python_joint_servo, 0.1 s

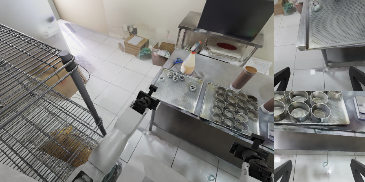R joints 6 -9 1 98 0 -41 0, 593 -280 99, 77 -7 -63, 3 -99 15, 89. L joints -5 7 0 -98 0 41 0, 603 281 112, 79 8 -61, 0 -99 -14, 89. Torso joints -46. Base. Head 31 51. Camera 121 81 825, 53 33 -78, 53 -85 0
right.servo_j([0.104, -0.156, 0.016, 1.711, 0.001, -0.724, 0.003])
right.gripper.move(0.089)
left.servo_j([-0.089, 0.130, 0.000, -1.717, -0.007, 0.719, -0.009])
left.gripper.move(0.089)
torso.move(-0.046)
base.move(0.000, 0.000, 0.000)
head.move(0.547, 0.895)

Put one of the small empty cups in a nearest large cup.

base.move(0.008, 0.000, -0.014)
head.move(0.547, 0.893)
